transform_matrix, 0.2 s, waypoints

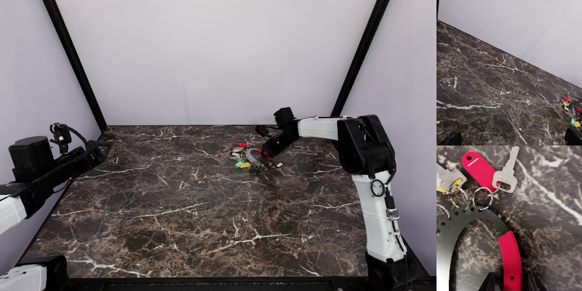R 525 -210 17, 40 32 -86, 62 -78 0, 32. L 324 372 203, 91 -23 -34, -1 -84 54, 91. Camera -171 2 656, 76 0 -65, -1 -100 0
right matrix: 0.673 0.624 0.398 0.525 0.534 -0.782 0.322 -0.210 0.512 -0.004 -0.859 0.017; gripper: 0.032
left matrix: 0.410 -0.011 0.912 0.324 0.487 -0.843 -0.229 0.372 0.771 0.538 -0.340 0.203; gripper: 0.091

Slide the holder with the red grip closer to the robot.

right matrix: 0.673 0.624 0.397 0.524 0.534 -0.782 0.322 -0.211 0.511 -0.005 -0.860 0.014; gripper: 0.015
